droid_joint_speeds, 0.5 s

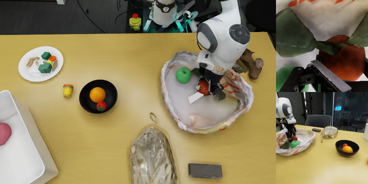R joints -14 23 32 -122 -21 140 98, 543 174 47, 0 0 -100, 92 39 0, 66. Camera 985 -129 818, -47 -1 -88, -3 100 0

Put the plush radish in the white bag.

[0.00, 0.01, 0.00, 0.01, 0.00, 0.00, 0.00, 0.00]
